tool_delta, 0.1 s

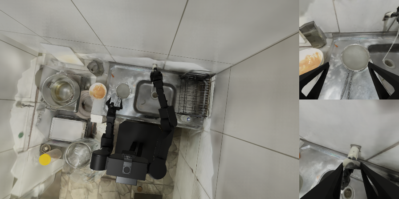R 43 1340 322, -15 64 75, 98 -1 20, 41. L -307 1422 85, 16 38 91, 98 2 -18, 99. Camera 1566, 0 100 6, 100 0 0

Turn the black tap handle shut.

R502503500511499491488
